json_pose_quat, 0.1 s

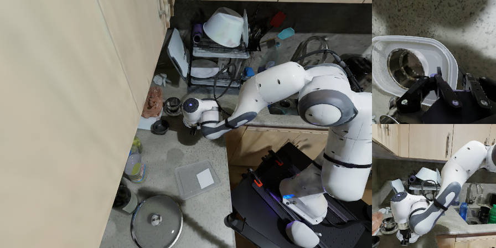R 594 192 40, 21 -30 -93, -59 72 -37, 38. Camera 158 595 844, 49 -37 -79, -60 -80 0
{"arm": {"position": [0.594, 0.192, 0.040], "rotation": [0.050, -0.330, 0.925, -0.182], "gripper": 0.038}}

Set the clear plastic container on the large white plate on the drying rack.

{"arm": {"position": [0.605, 0.197, 0.035], "rotation": [0.064, -0.328, 0.926, -0.178], "gripper": 0.000}}
